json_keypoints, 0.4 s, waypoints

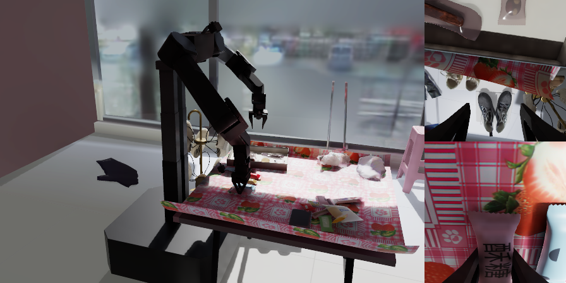R 393 -188 19, -1 -1 -100, 1 100 -1, 30. L 348 340 144, 0 0 -100, -97 -24 0, 52. Base. Camera 746 -1612 778, -30 89 -34, 95 32 0
{"right": {"points": [393.9, -186.5, 138.7, 392.9, -213.2, 19.1, 393.5, -163.3, 18.4]}, "left": {"points": [347.4, 339.4, 263.9, 313.0, 331.1, 143.7, 382.8, 348.4, 144.1]}, "base": [0.0, 0.0, 0.000]}

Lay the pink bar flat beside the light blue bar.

{"right": {"points": [394.2, -185.9, 135.8, 393.2, -210.4, 16.2, 393.8, -165.4, 15.4]}, "left": {"points": [347.3, 339.6, 263.9, 312.9, 331.1, 143.7, 382.9, 348.4, 144.1]}}
